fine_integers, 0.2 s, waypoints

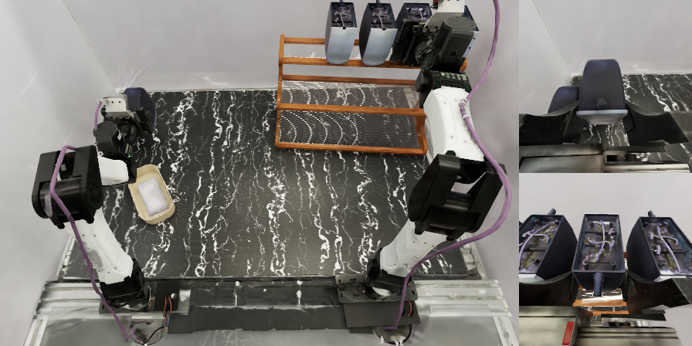R 529 -424 343, 98 -12 -16, -12 -99 1, 74. L 522 353 146, 100 -3 2, -3 -100 0, 61. Camera -139 -20 849, 51 0 -86, -4 -100 -2
52871,-42444,34303,23252,-1355,19795,7448,52156,35350,14558,21873,-284,22255,6071

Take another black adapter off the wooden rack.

52875,-42437,34281,23252,-1355,19796,3984,52052,35333,14113,21990,-268,22126,3991
